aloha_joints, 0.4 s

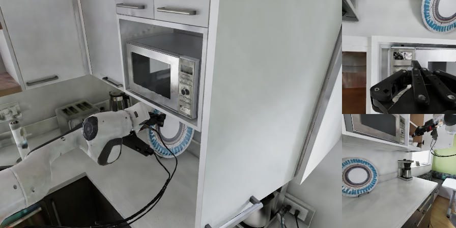R joints 7 -32 0 -126 10 167 -12, 572 64 578, 94 14 -31, -16 99 -2, 0. Camera 21 -594 1058, 59 65 -48, 74 -67 0
[0.114, -0.560, 0.006, -2.204, 0.177, 2.912, -0.205, 0.00]

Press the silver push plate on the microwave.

[0.121, -0.532, 0.010, -2.183, 0.186, 2.952, -0.197, 0.00]
